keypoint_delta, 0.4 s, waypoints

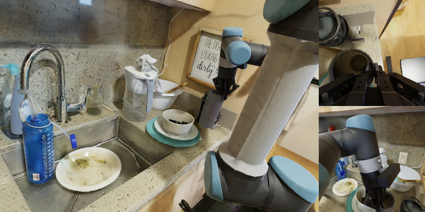R 354 272 842, 23 96 15, 63 -3 -78, 8. Camera 666, 7 41 91, 98 -18 0

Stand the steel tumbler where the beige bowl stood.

R414504618500501487489502498
